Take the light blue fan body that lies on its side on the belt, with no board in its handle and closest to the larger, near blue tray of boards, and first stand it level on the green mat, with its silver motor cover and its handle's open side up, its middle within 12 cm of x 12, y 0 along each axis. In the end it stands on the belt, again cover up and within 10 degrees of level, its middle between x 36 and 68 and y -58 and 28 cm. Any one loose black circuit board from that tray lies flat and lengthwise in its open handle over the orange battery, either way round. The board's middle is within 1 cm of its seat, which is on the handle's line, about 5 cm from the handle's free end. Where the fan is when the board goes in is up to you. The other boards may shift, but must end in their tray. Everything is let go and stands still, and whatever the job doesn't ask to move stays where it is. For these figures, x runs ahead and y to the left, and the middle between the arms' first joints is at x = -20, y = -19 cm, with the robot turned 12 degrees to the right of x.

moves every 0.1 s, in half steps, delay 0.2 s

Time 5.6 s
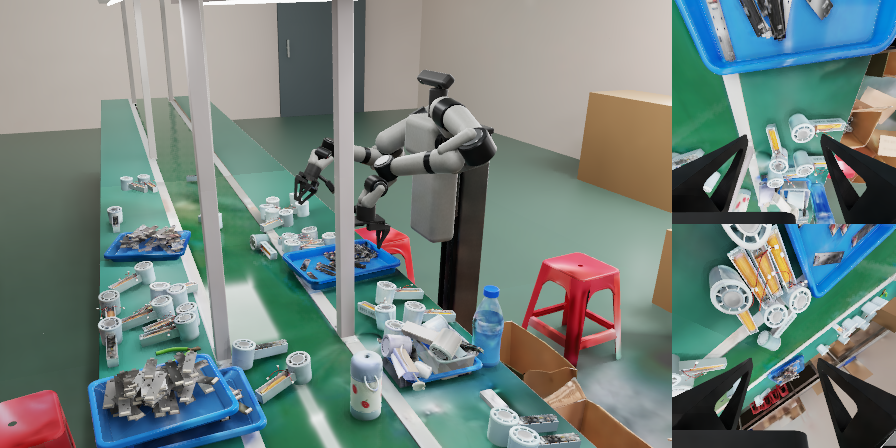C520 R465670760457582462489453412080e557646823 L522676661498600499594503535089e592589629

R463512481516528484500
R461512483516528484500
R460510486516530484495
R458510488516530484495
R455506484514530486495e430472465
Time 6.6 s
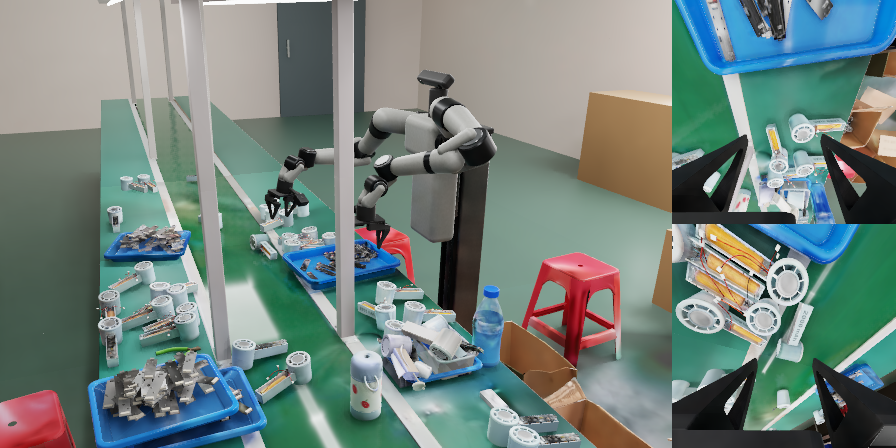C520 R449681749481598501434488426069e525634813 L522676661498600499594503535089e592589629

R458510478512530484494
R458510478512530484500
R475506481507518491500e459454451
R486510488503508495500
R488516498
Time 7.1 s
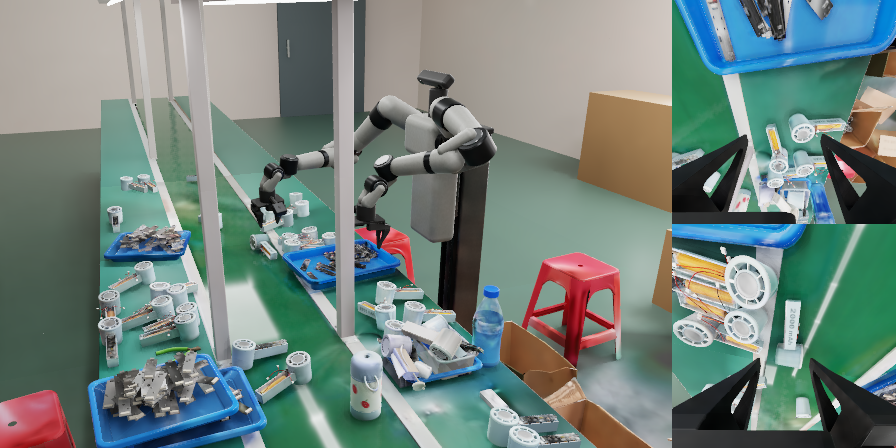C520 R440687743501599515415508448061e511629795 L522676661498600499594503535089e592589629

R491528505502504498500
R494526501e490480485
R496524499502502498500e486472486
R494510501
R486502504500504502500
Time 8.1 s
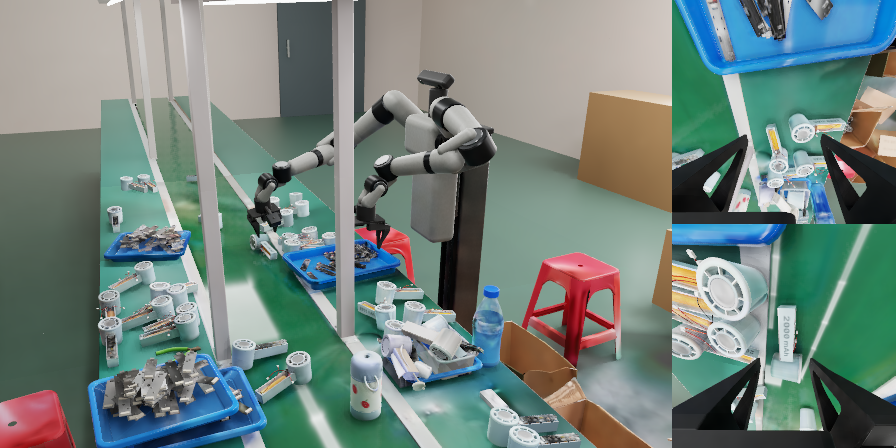C520 R438695743506598517413513452061e506622788 L522676661498600499594503535089e592589629

hold
hold
hold
R501524504498500500495
R501544508498500500495
R504554512498500500493
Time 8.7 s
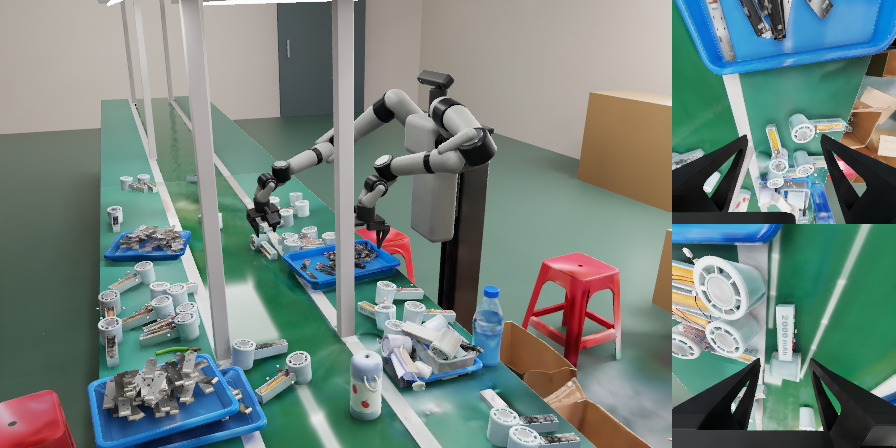C520 R436695742504598517413512452060e505620787 L522676661498600499594503535089e592589629

R505552509
R501530504e499500490
R500522502e497496490
R500520502
R500520498
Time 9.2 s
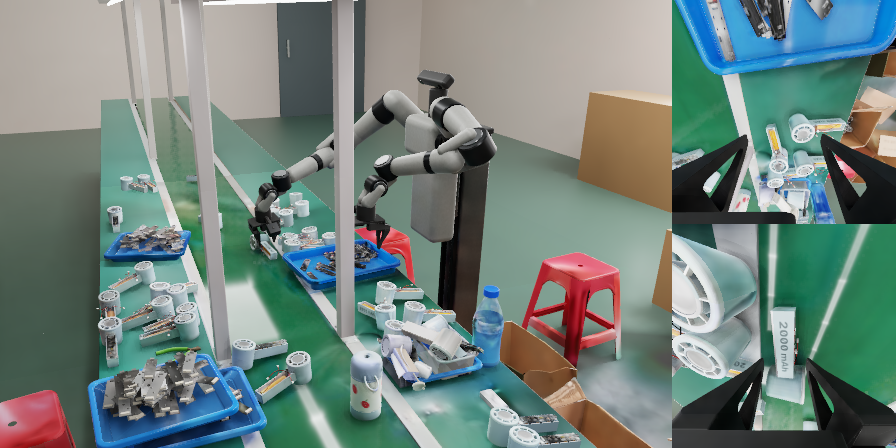C520 R437705745504599516412511454052e506623786 L522676661498600499594503535089e592589629

R502520500
R502518502
R503518504
R501516504
R500512502
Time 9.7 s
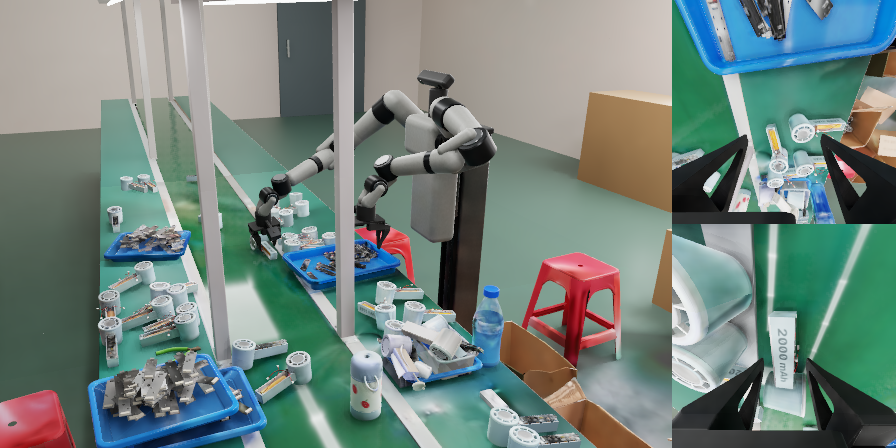C520 R437709745504599515412511453052e505624784 L522676661498600499594503535089e592589629

R500512502500498500495
R500514502500498500495
R500512502e497496494
R502508500500498500491e497494496
R502502500500498500495
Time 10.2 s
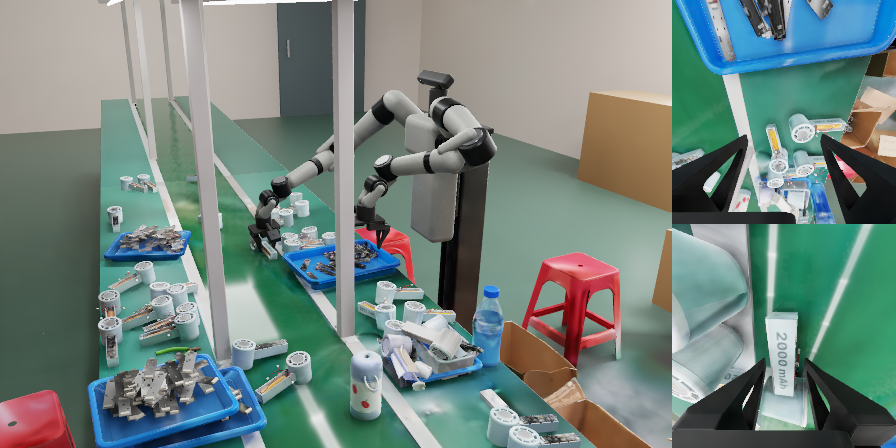C520 R437711745504599515412511453047e506625783 L522676661498600499594503535089e592589629

R497496496498498500491
R500498498500498500491
R500498498500498500495
R500498498500498500491
R500500500500498500491
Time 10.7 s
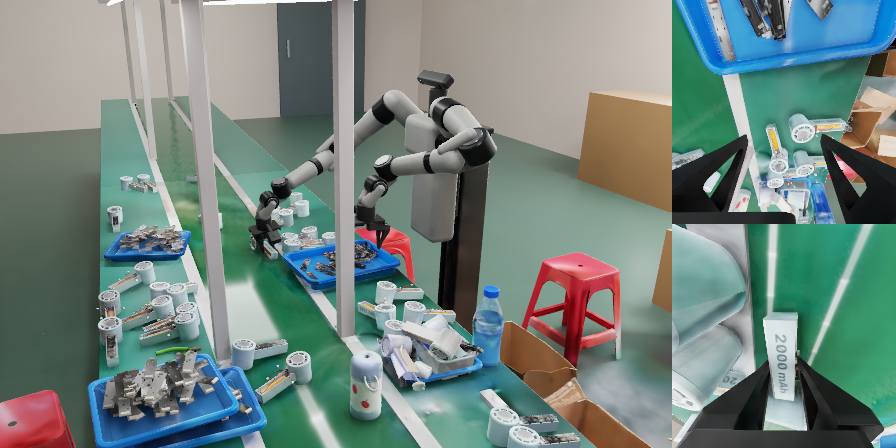C520 R437712746504599515412511453033e505624783 L522676661498600499594503535089e592589629

R500500500500498500491
R502502502500500500491
R502502502500500500495
R502502502500500500495
R502502500500500500495
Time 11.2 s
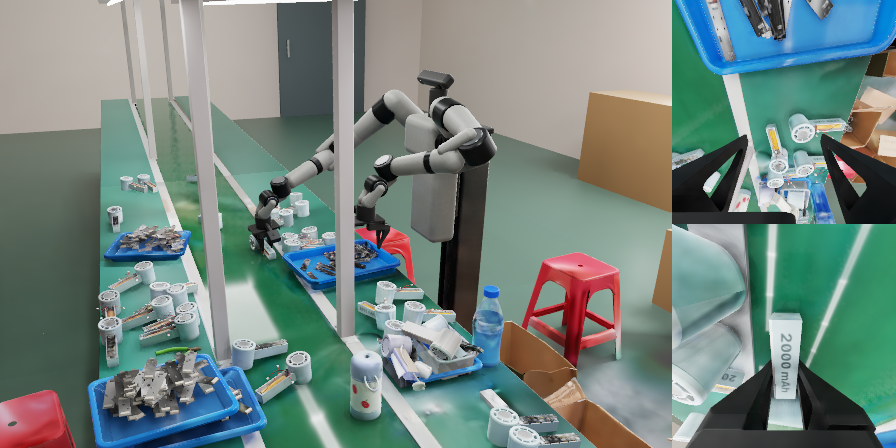C520 R436711745504599515413511453026e505624783 L522676661498600499594503535089e592589629

R502502500500500500505
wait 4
R500472500500500500490
R498442498
R492446503
R489436495495500509490
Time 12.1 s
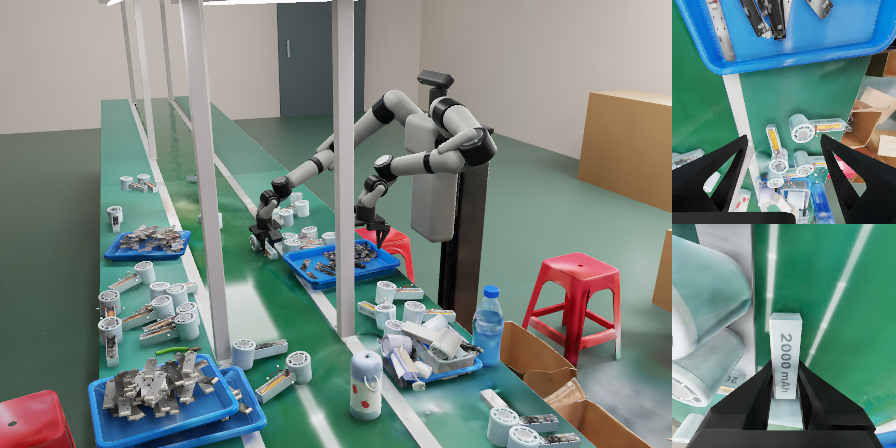C520 R438710744504599514414511451026e505623784 L522676661498600499594503535089e592589629

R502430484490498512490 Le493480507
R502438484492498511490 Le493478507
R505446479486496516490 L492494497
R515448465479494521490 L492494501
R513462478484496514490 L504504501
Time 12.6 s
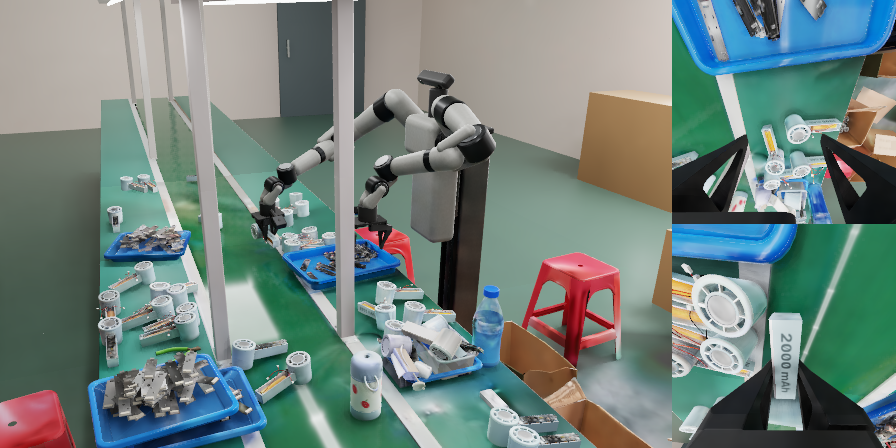C520 R440697739498600508415502448026e507617792 L523676661499600499594501535089e591587629

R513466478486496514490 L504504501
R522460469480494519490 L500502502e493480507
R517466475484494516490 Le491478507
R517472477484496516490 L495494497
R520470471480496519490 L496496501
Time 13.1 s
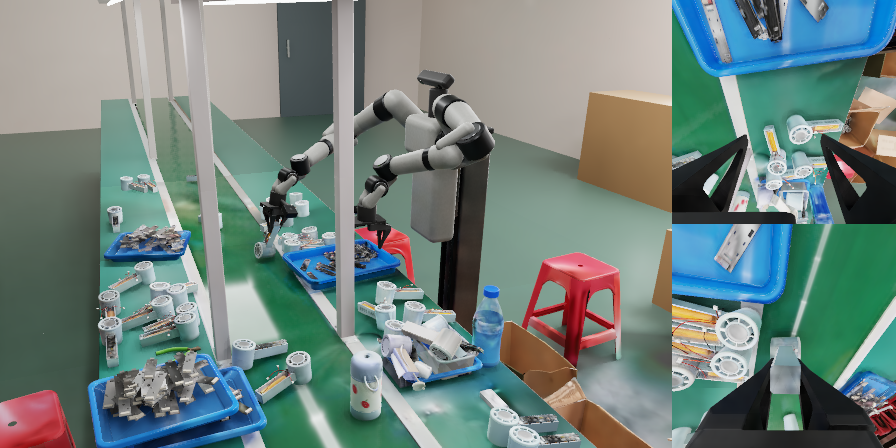C520 R446687729484598490420481443027e510613802 L523676662499600500594501535089e591586630

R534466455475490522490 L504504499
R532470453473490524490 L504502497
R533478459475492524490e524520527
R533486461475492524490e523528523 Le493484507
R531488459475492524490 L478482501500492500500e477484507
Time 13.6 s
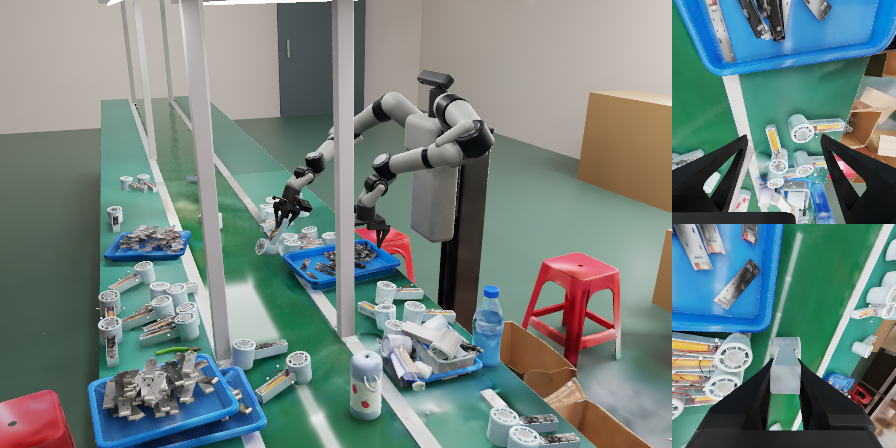C520 R454681719469590468430456444027e514613808 L522675661498600499594502534089e590584630

R525486462477492523490 L450458501500484500500
R516486473484496516490 L450460501498488502500
R520490473484494514490 L462468505502488498500
R522490469481494521490 L462464505503482495500
R518492471484494516490 L460466502500486500500
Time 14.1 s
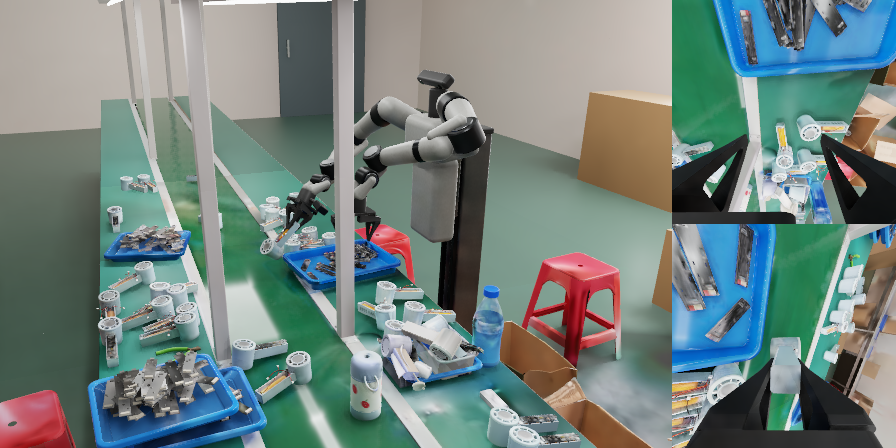C520 R462678709458576450442435451027e519619811 L514669661497600499591503542089e584582632

R524494468484494514490 L460466506500486498500
R525490462479492521490 L458464506501482496500
R519486463482492517490 L458466504500486500500
R529492462482492515490 L460468514502486500500
R528488456477490521490 L458468516503480495500
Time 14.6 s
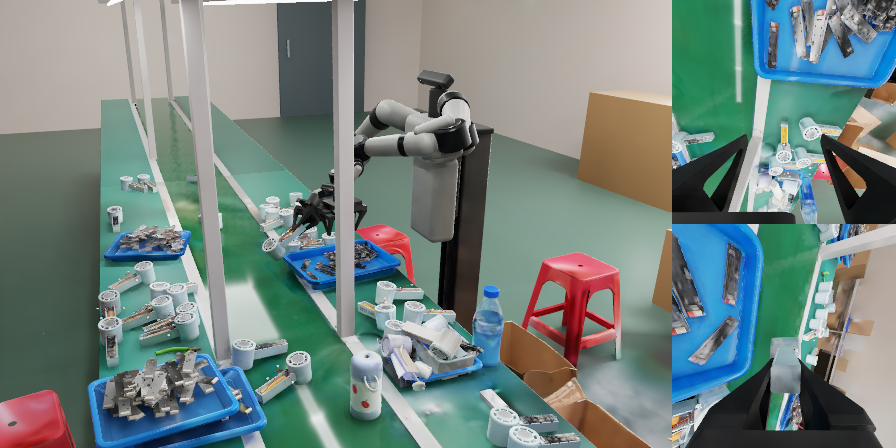C520 R468678703451561438455421459027e521625812 L503660661498600498584503554089e575583633

R521488465482492517490 L460472514502486500500
R525498466484492514490 L462476528502484498500
R527492460479492521490 L456478533501476496500e436498535
R521488463482492517490 L460482530502484500500e450492531
R529496462482492513490 L465488539498486502500
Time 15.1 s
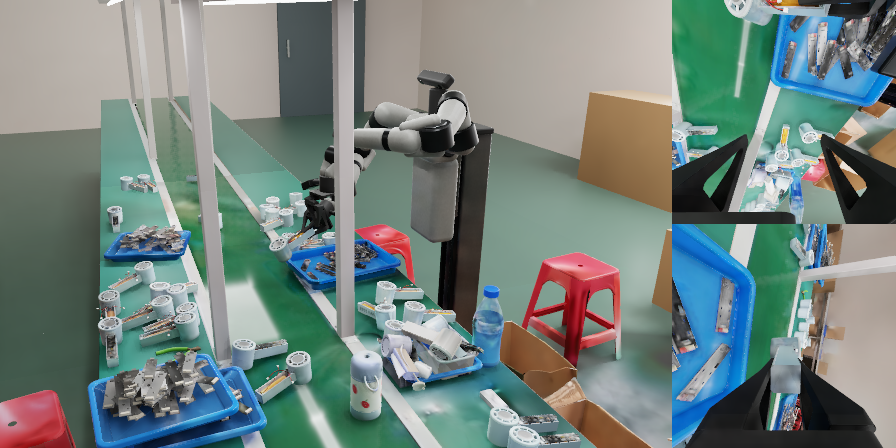C520 R474677694448543426469410470027e524632810 L493654664500600500574501567089e565583637

R526490458477492521490 L462492548500476498500
R522488467482494517490 L470500545502486498500
R524492468486492512490 L480506541502488498500
R520490469484492516490 L483506535500484498500
R521488465482492517490 L475502540498484500500
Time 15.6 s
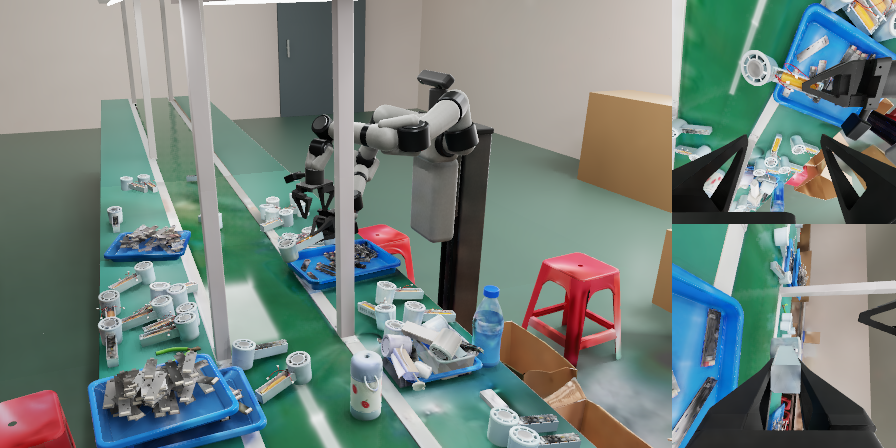C520 R482677686448524418482403482027e527641805 L484652674499600501562500578089e552585645

R515494478489496510490e522536485 L486496528500492500500
R511494480491496507490e525536488 L487496522500494500500e484478529
R508494483491498507490 L488500516500492498500e486468532
R509492480491496509490 L484498518498492500500
R504488483491498509490 L487496520498494502500
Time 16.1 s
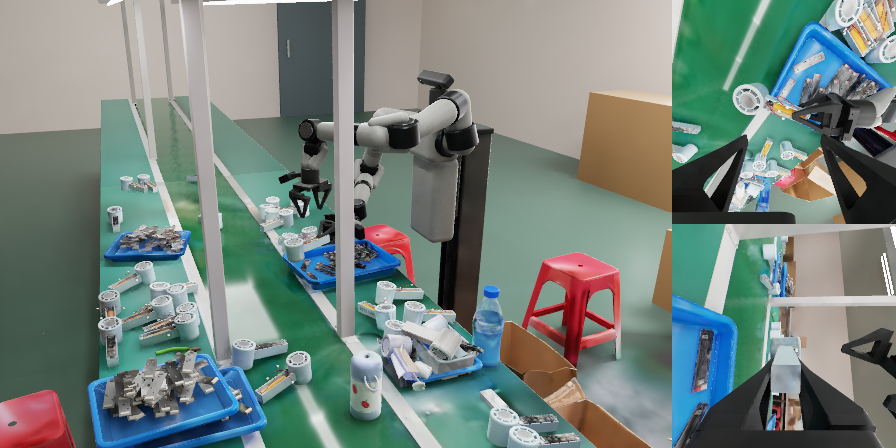C520 R487677681451512414491401492027e531648802 L481653680501600501553499585089e546584652

R502492488493498507490e521524489 L492500513e494468529
R502492488493498507490e525526490 L495500507498496500500e496464531
R503496492495498505490 L493492511500494500500
R505492489495498505490 L490492514
R497490490495500507490 L493500509498496500500
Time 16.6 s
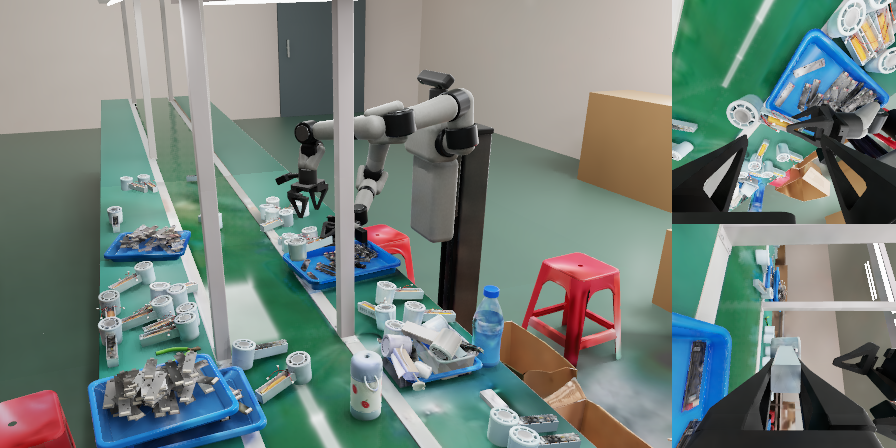C520 R490676678452504412496400497027e535653799 L479653684500600501549499587089e544578658

R495490491497500507490e521520491 L497504505e498472531
R493492495e519518493 Le502470526
R496496499 L496490503
R497492496 L497490505
R497490494
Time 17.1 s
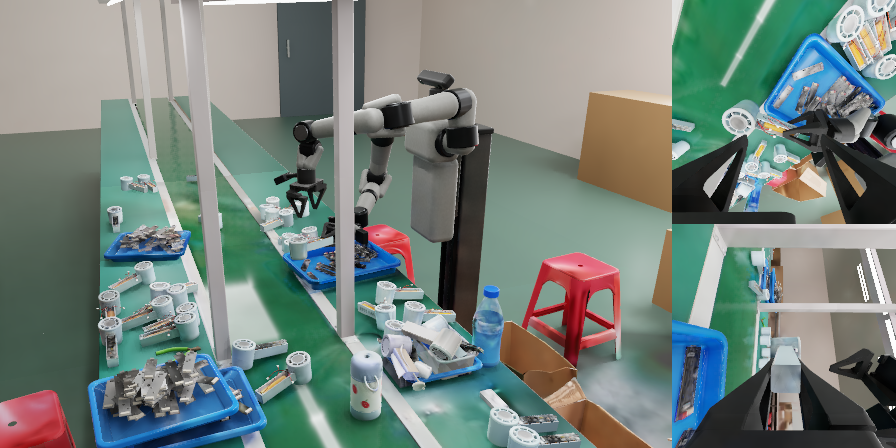C520 R490676677452501412499400500027e538656798 L478654685501600500548500588089e543574663

R495492497
R497494496
R498494498
R498496498
hold
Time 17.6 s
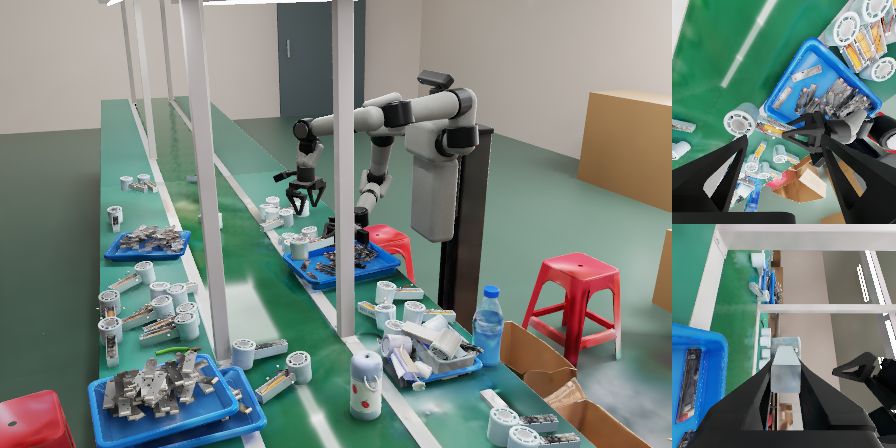C520 R490675677453501412499400500027e539656798 L477653686500600501547499588089e543573663

hold
hold
R493500507500512500490 L487502496500490500500
R488500512500526500490 L475504495500482500500
R488500516498534498490 L469506496500478500500
R494506515499532496490e558536480 L472506502500480498500e479498551
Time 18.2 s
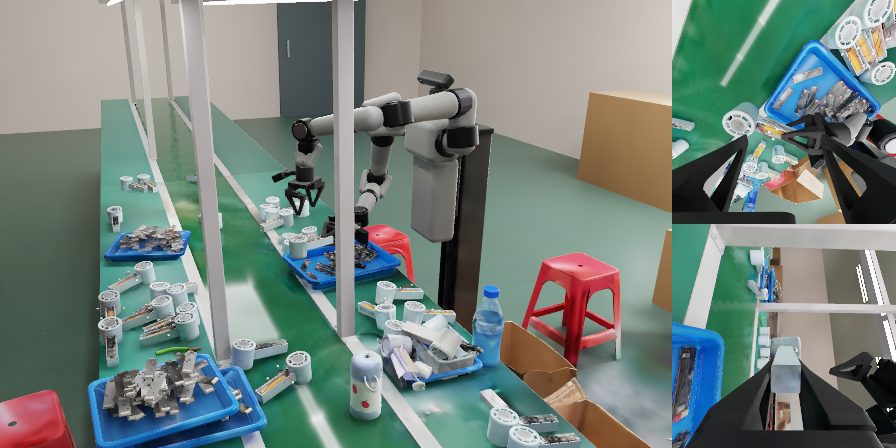C520 R488674677449500414501400500027e540657797 L475652685500600500543500590089e542574665

R494506515499532496490e559536475 L474510502502480498500e478498556
R488504518499534496490 L470504504502480500500
R488504516500530498490 L469496508502480502500
R492506513500526498490 L477502505500484500500
R497508510500520498490 L487508506502488498500
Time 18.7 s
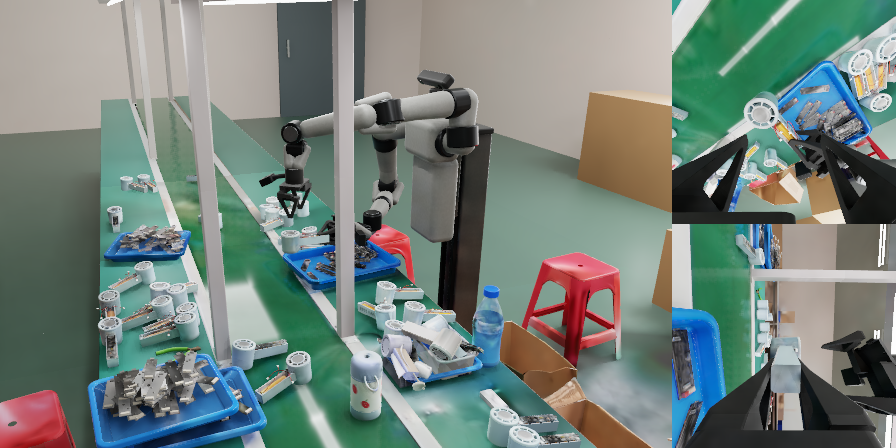C520 R485674681427499431501400500027e550664792 L467653683499600500525501597089e537575675

R501512508502512498490e528512484 L495508507501494496500e491506534
R501508506502510498490e526512486 L496506503502494498500e493504533
R499510506500512498490 L494504503500494498500
R495506509500514498490 L489498506502494500500
R493506511500514498490 L491504507502494498500
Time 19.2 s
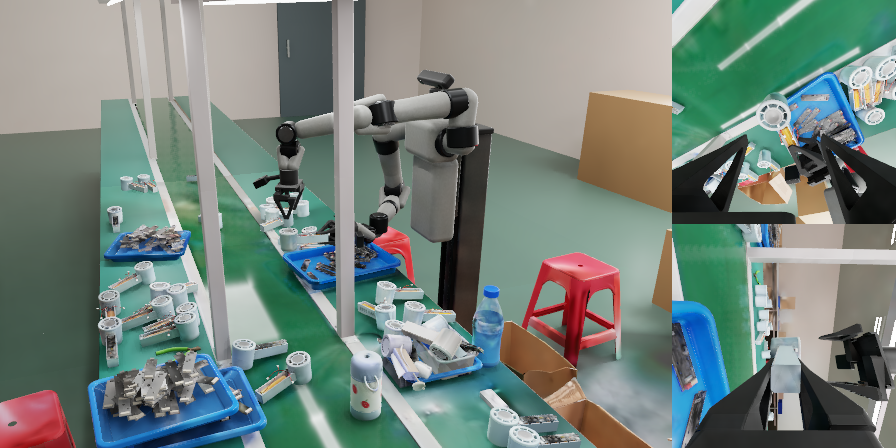C520 R485674682419500441500400500027e555667787 L464654683500600499515501599089e534577683

R497506508502512498490 L497510507504492497500
R499508506502510498490 L499510504504494497500
R499508506500508498490 L501506504
R505508503 L503506504
R505510503 L505508505
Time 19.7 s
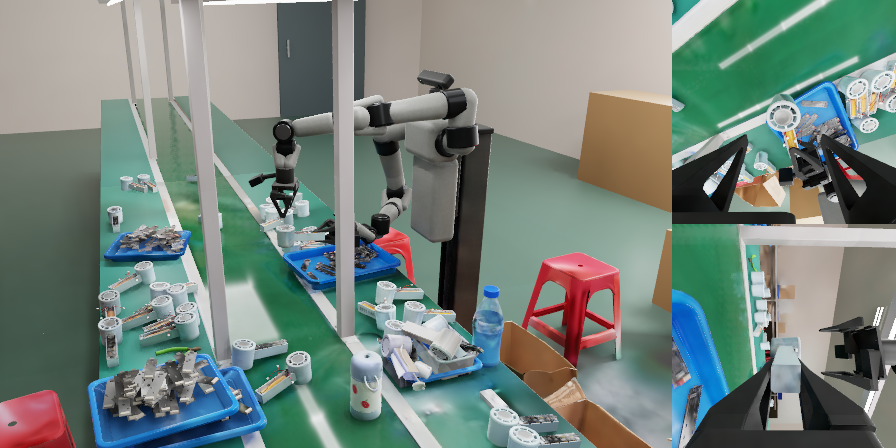C520 R482673684414499449501400500027e557668784 L461653682498600499510501600089e532578688

R503508504 L505506505
R503508504 L505506503
R504506501 L504506501
R502504502 L504504501
hold
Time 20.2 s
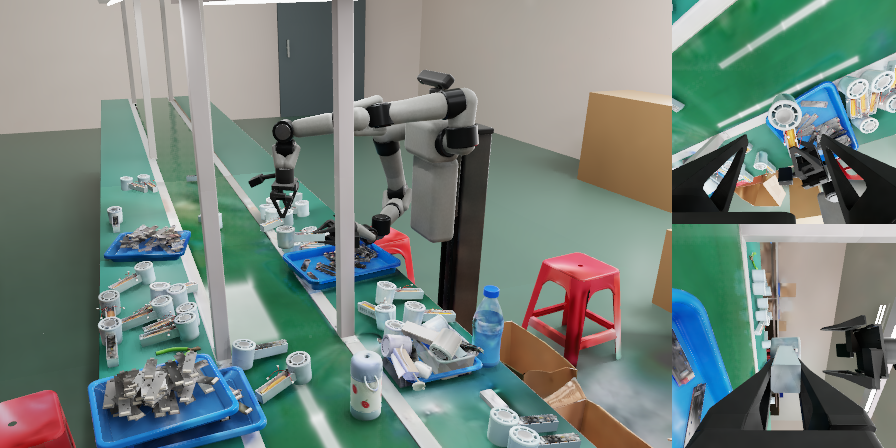C520 R483674684413500450500400500027e558669784 L461653683499600499510501600089e532579688

hold
hold
L500526500
L498554502498500498500
L498546500
L499542506
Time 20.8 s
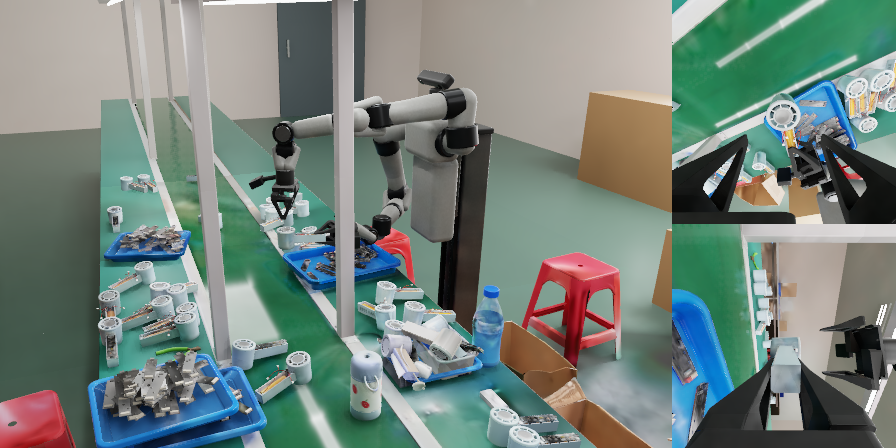C520 R483675684413500450499400500027e558669784 L461656683500600500509500600089e532580688

L494536503
L496540501
L500536498
L496528501
L496522501e495512511
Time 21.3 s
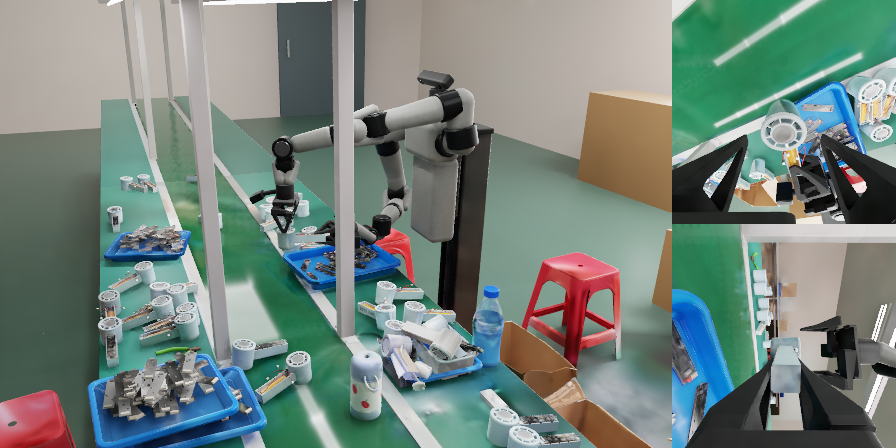C520 R483675684413500450499400500027e558669784 L461667683501600500509500600089e530586689

L498516502
L499512504
L496512503
L498514500
L498514502
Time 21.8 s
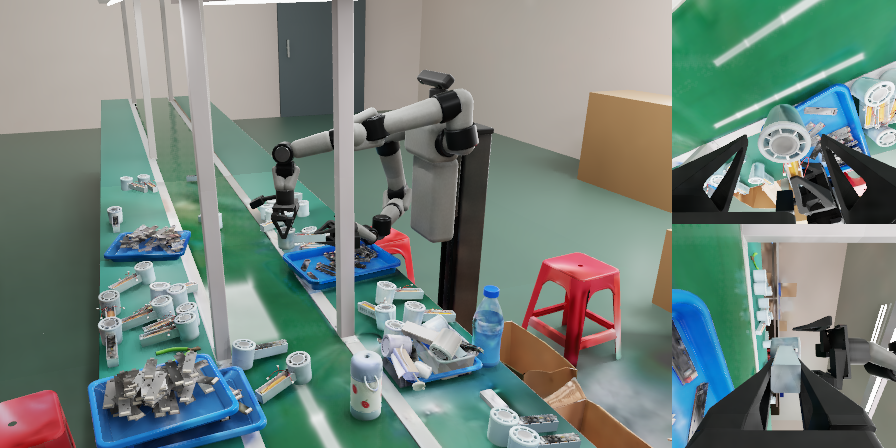C520 R483675684413500450499400500027e558669784 L461671683501600499509501600089e529588690

L496512503
L498514500
L498508502498500500460
L498504502498500500460
L496500503500502500460
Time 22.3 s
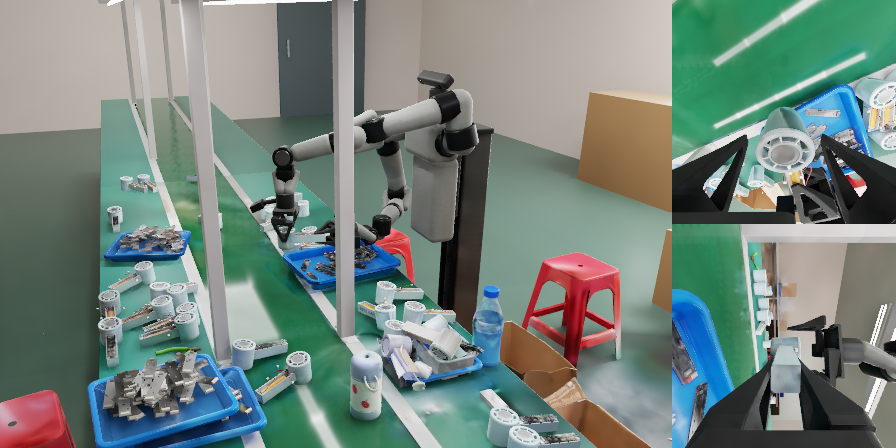C520 R483675684413500450499400500027e558669784 L461673683501600499509501600083e529589691

L496502503500502500460
L498500500500500500460
L498500500498500502460
hold
hold
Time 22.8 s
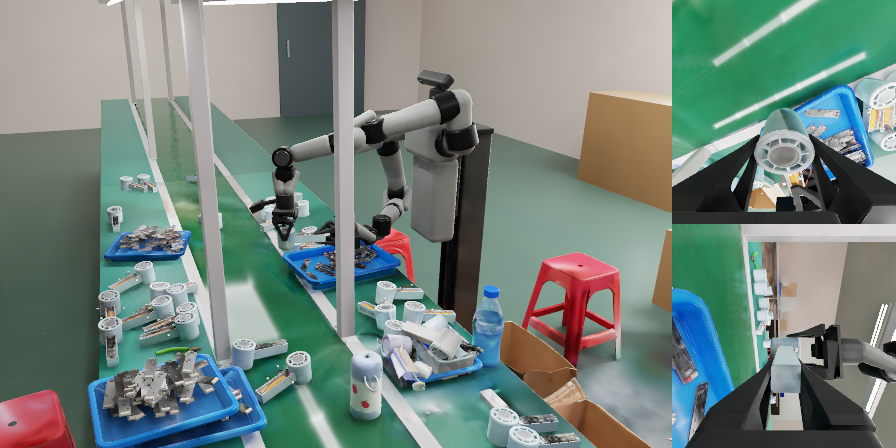C520 R483675684413501450499400500027e558669784 L461674683501600499510501600057e529590691

hold
hold
hold
hold
R500500498500500502529
R500500500500500502529
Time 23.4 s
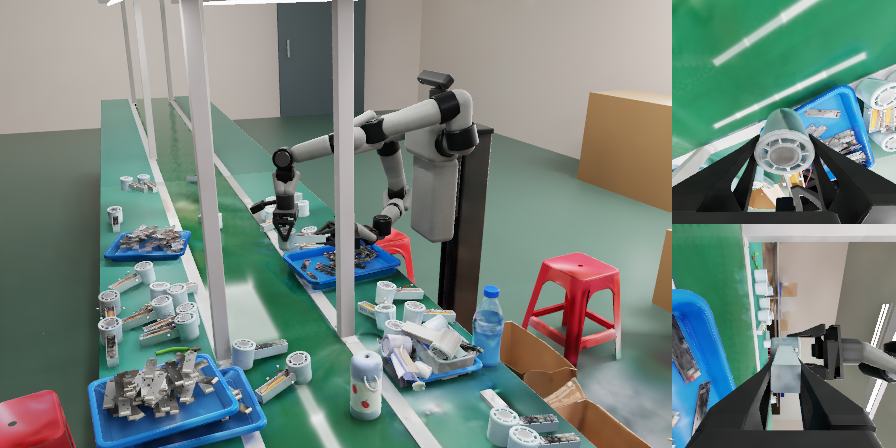C520 R483675684413501450499400500027e559669784 L461674683501600499509501600057e529590691

R500498500500500500522
hold
hold
hold
hold
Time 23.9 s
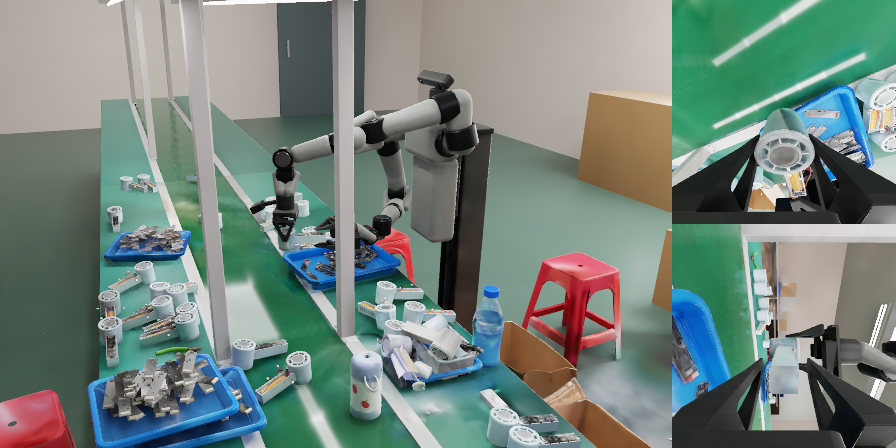C520 R483675684413500450500400500054e559668785 L461674683501600499509501600057e529590691

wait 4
R512500527
R522500555
R523506559
R507512564506500499500
R488500568508500503500
R480496570509500505500
R472496559511500505500e491474552 L512500498500512498490
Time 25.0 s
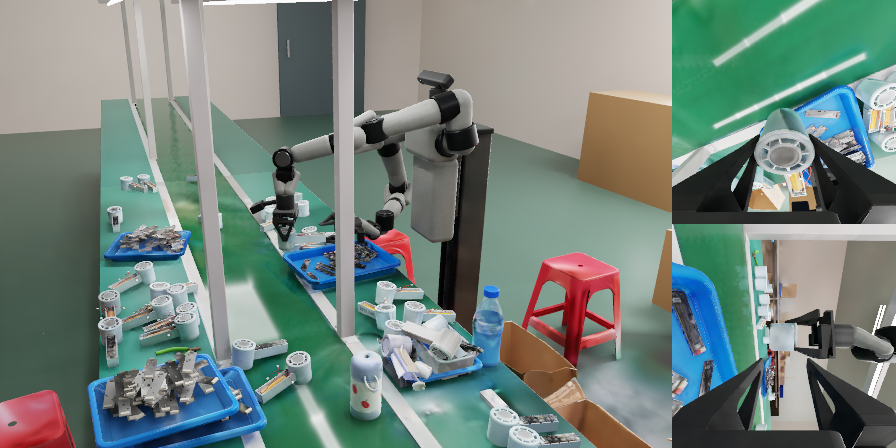C520 R486674695414501449500400499054e560665795 L461674683501600499509501600057e529590691

R460492556513500504500e486472546 L522502497500522498490
R454490557513500504500 L526502486500524500490
R457496555514498502500 L523498477500524502490
R455494553517498504500 L525496476500524500490
R451488551517498506500 L524498484500524500490
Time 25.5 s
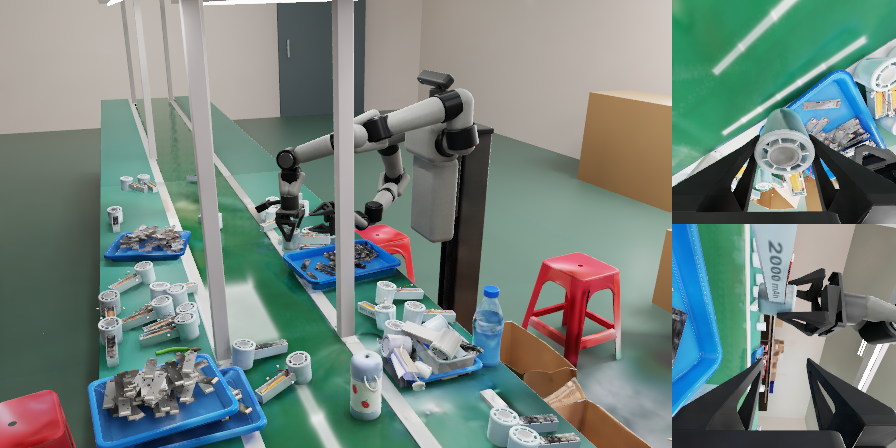C520 R476671711413500451505401490054e556658807 L465675685501600499525500597057e532587682

R450490549519498507500 L525500490500526500490
R449490550523498509500 L527500488500526500490
R450488548523498509500 L524498484500526500490
R448486546525498508500 L524498486500528500490
R448488544528498510500 L529498488500530500490
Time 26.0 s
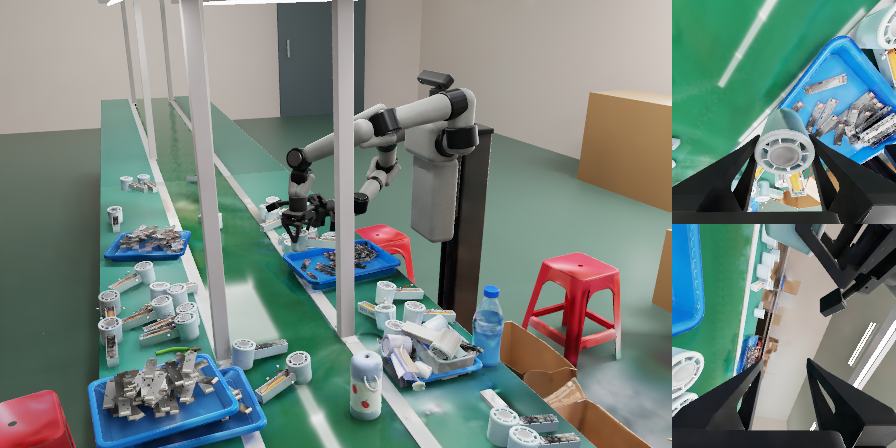C520 R464668724413502451512404474054e548648817 L472676683501600499547500588057e536582673

R458492534521500509500 L523498489500524500490
R455494537525500508500 L524498486500526500490
R449494542530500510500 L531500490500534500490e526480470
R458494532523500507500 L525500488500522500490e519488475
R460490528523500509500 L523500491500522500490
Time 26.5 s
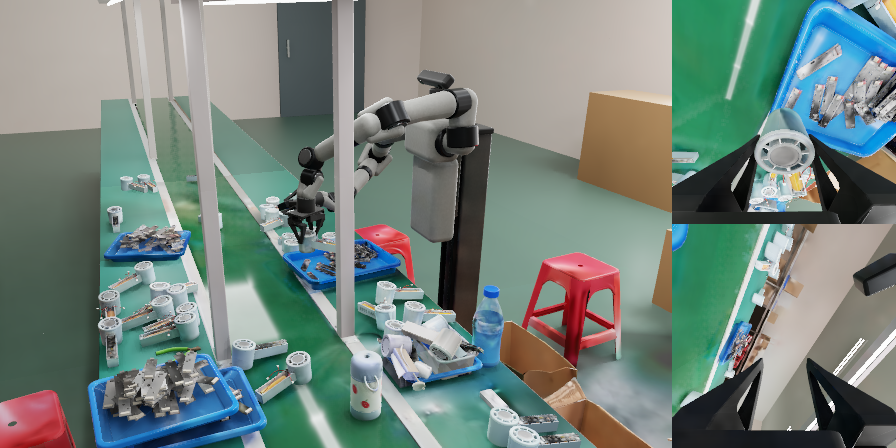C520 R452665733413505451521413455054e541637822 L479676681501600499568500573057e541576668

R454492535530500510500 L527500490500532500490
R440490547536500515500 L539500488500540498490
R436480546535500517500 L536500487500540500490
R440484545535500515500 L535498487500540500490
R440486547534500513500 L536498487500540500490
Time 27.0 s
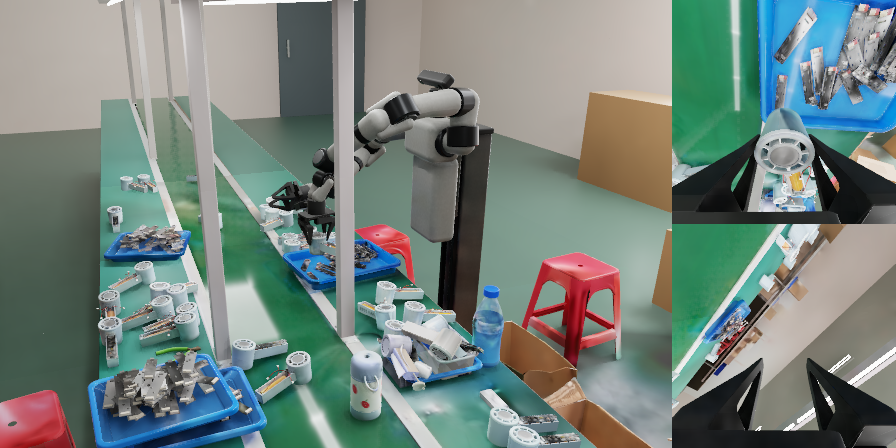C520 R441662741413507452529429436054e535629824 L487677680501600499586499551057e547571664

R462490530521500509500 L536498487500538500490
R484494512508502503500 L537498489500538500490
L537498489500540500490
R502504500 L537500489500540500490e531488477
R502504500 L536500487500538500490e533492473
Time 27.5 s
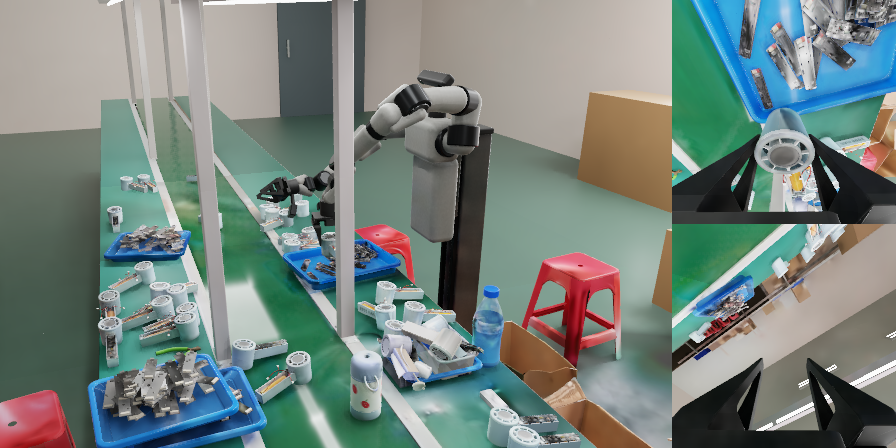C520 R431659748412508454534444424054e532624824 L496678678501600499598499517057e554565661

R502504500 L538502486500538498490
L541504488500540498490
L537500491500540500490
L533498489500540500490e531496475
L535500489498540500490e534502471
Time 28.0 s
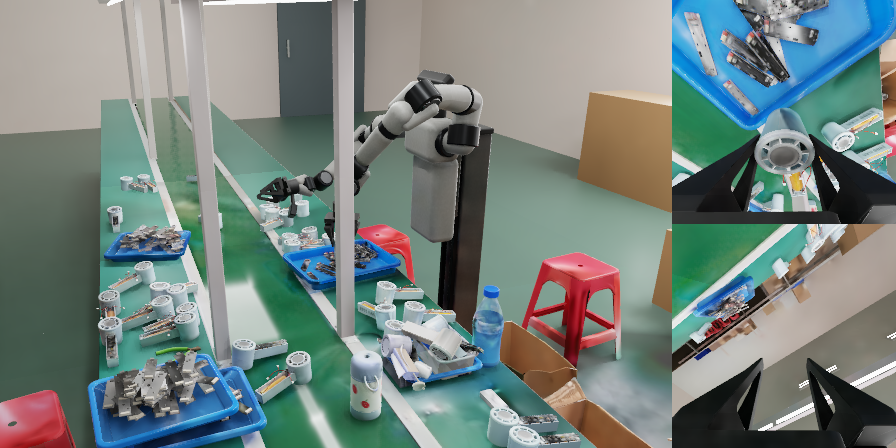C520 R431659748412509454534444424054e532623825 L506679676502600499598498481057e561562657

L537502489500536500490
L542506494502538498490
L541506490500540498490
L529500490500540502490e533504475
L531500492500540502490e536510469
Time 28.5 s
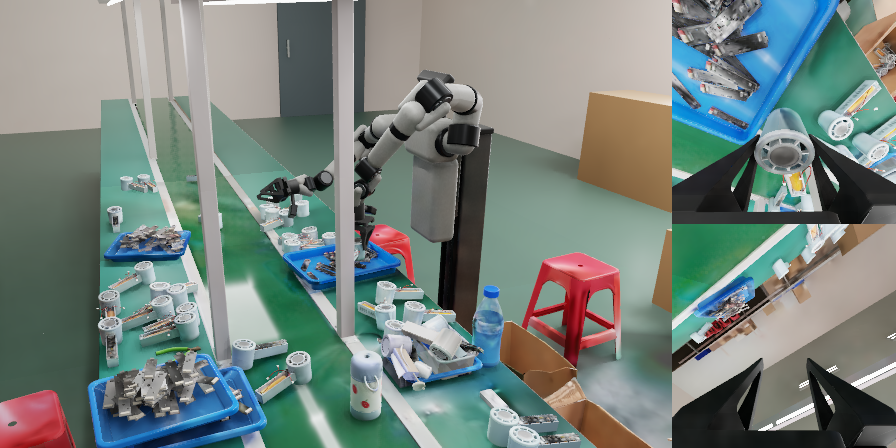C520 R431659748412509454534444424054e532623825 L516680674503600499587497451057e566561654

L537504489502536500490
L541510492502538498490
L539512492500540500490
L533514493500540502490e525518474
L533520493500540502490e525526466
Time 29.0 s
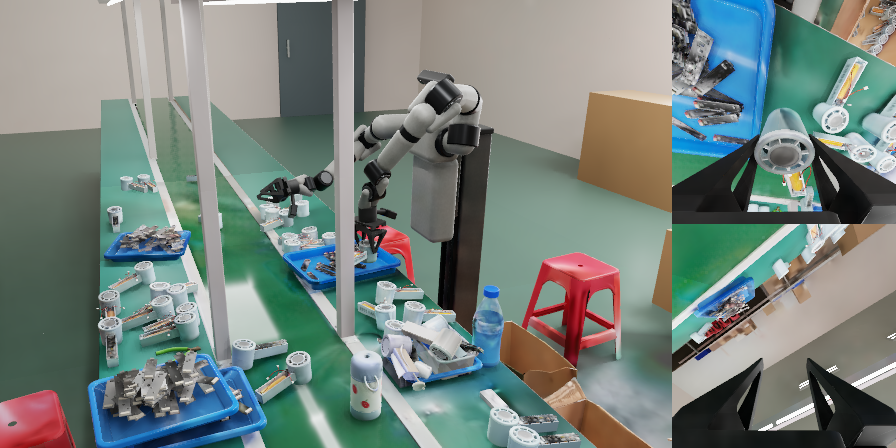C520 R431659748412509454534444424054e532623825 L526681672502600498562497422057e573561649

L527548492502526500490
L522570497502514498490
L511554505502506498490e486550474
L500548502e496552470
L497548496
